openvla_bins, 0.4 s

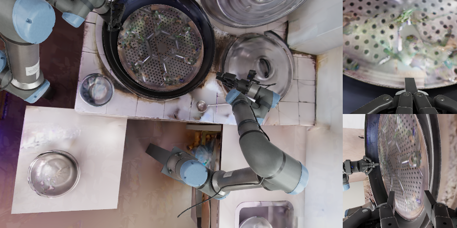R 249 -203 1231, -85 -45 26, 15 27 95, 41. L -266 -451 1218, 26 21 94, -32 94 -12, 0. Camera 1551, 28 -4 -96

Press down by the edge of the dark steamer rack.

128 128 128 128 128 128 119 129 128 129 128 128 128 0
